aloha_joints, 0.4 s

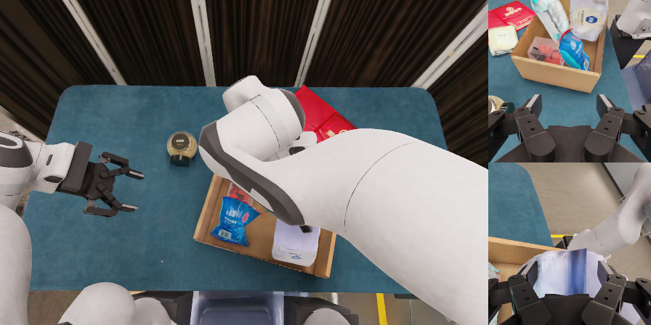R joints -13 4 41 -128 -11 76 84, 281 -155 246, -63 -52 -57, -77 30 57, 71. L joints -109 29 139 -152 -50 90 101, 316 251 241, -2 -71 -70, -100 -1 5, 68. Camera 161 -11 872, 36 1 -93, 6 -100 1
[-1.907, 0.500, 2.426, -2.661, -0.879, 1.567, 1.762, 0.80, -0.225, 0.069, 0.713, -2.229, -0.200, 1.332, 1.460, 0.83]

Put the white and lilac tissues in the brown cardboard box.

[-1.907, 0.500, 2.426, -2.661, -0.879, 1.567, 1.762, 0.80, -0.217, 0.116, 0.701, -2.260, -0.235, 1.404, 1.502, 0.53]
